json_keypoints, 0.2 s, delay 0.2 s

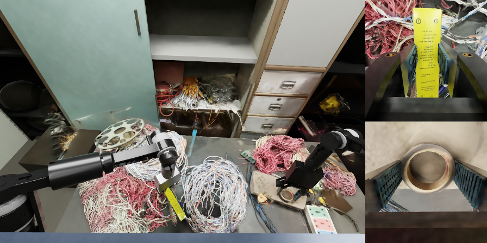R 431 -471 49, -10 4 -99, -37 -93 0, 60. L 455 71 46, 16 9 -98, 54 -84 1, 24. Base. Camera 107 -1 836, 71 0 -70, 0 -100 0
{"right": {"points": [443.2, -475.4, 168.2, 446.2, -433.5, 48.9, 416.5, -508.2, 49.0]}, "left": {"points": [436.5, 60.4, 164.5, 467.1, 52.4, 46.6, 443.3, 89.9, 46.2]}, "base": [0.0, 0.0, 0.000]}

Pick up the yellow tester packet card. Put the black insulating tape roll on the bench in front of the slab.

{"right": {"points": [441.9, -475.2, 178.1, 442.9, -438.1, 58.7, 417.3, -503.2, 58.8]}, "left": {"points": [435.0, 59.2, 180.7, 462.7, 55.0, 62.7, 444.2, 84.4, 62.4]}}
